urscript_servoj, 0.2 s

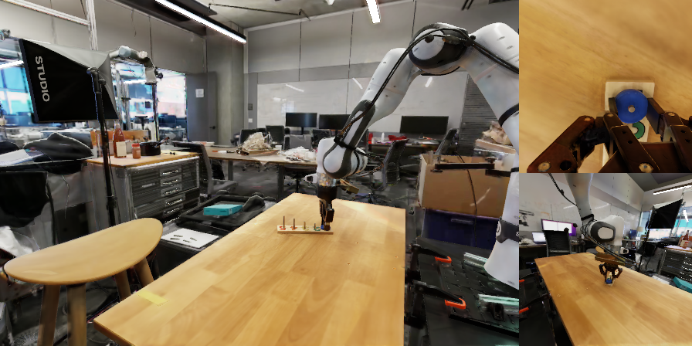R joints -16 32 1 -125 0 157 -46, 528 -149 25, -1 1 -100, -50 87 1, 37. Camera 263 828 432, 49 -85 -20, -86 -50 1
servoj([-0.2852, 0.5531, 0.0119, -2.1800, 0.0072, 2.7324, -0.8026])
rq_move(147)

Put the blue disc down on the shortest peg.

rq_move(239)
